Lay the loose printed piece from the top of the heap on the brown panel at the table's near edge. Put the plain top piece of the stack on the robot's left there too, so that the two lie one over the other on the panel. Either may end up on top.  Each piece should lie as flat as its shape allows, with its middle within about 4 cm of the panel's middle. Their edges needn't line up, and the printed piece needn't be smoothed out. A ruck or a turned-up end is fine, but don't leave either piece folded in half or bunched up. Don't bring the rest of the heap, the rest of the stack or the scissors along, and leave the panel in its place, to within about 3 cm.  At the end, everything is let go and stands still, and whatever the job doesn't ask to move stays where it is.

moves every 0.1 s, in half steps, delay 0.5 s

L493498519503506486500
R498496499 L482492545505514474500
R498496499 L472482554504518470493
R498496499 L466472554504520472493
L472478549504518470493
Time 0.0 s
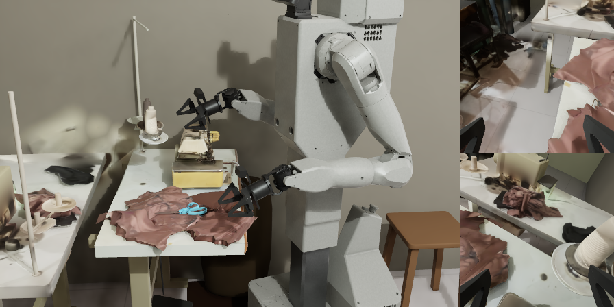C520 R453651752410533470460468586089e588678817 L495688633412536470468500595089e643678691

L483490547502518469500
L480482531502512484500e486458215
L485490535501516473500e459426148
L487496548503522456500e413400117
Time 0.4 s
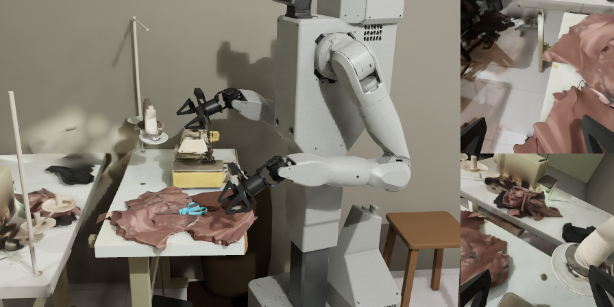C520 R453651752410533470460468586089e588678817 L493690641419554478475502597084e639680685

L482498568504528446492e365378109
L485502573502532435492e324358111
L489514579497540429492e301342128
L495524581493546425500e281326149
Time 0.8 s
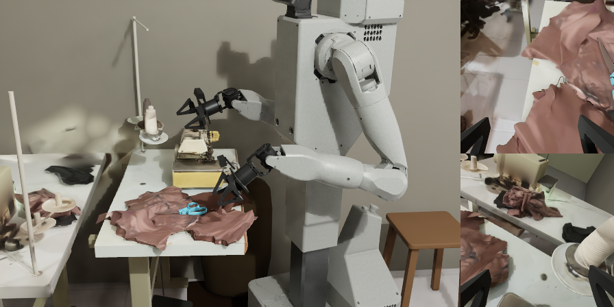C520 R453651752410533470460468586089e588678817 L489686647423563486483501598079e633681669

L498536584487554428493e273312176
L499548587482562430495e266302201
L500560591478568435493e258292224
L496568594475576440500e251282244
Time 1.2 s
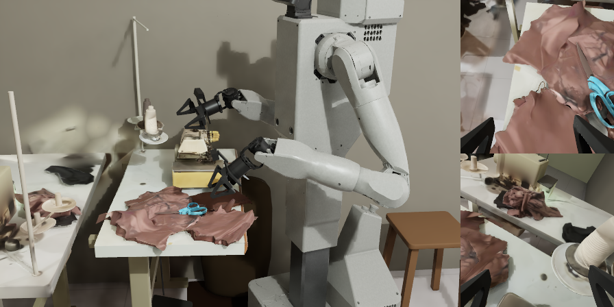C520 R453651752410533470460468586089e588678817 L483682656425565495490496599070e627678647

L503568571473568444500e271286266
L499574574472572448500e267288290
L494580578471578451500e259284311
L496578558471570456500e277288328
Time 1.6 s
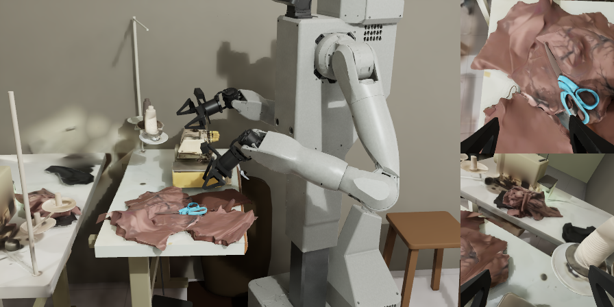C520 R453651752410533470460468586089e588678817 L478681668430571507504494600062e614673628

L491582567470576460491e271294349
L484584575471584462491e263296372
L486580559472576467500e281300382
L480580563473578469500e274302401
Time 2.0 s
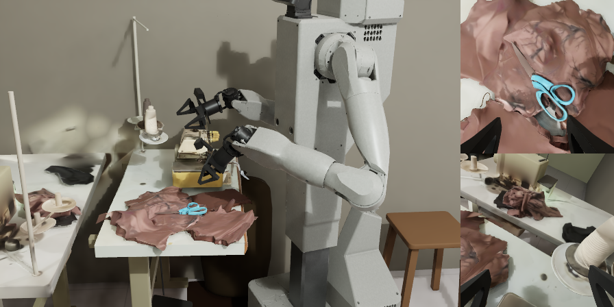C520 R453651752410533470460468586089e588678817 L475682679436575517520495598059e601666617

L476578562471578473500e275304416
L472576560473578475500e277306430
L476568544474570478500e293310437
L473564541475566481492e302314449
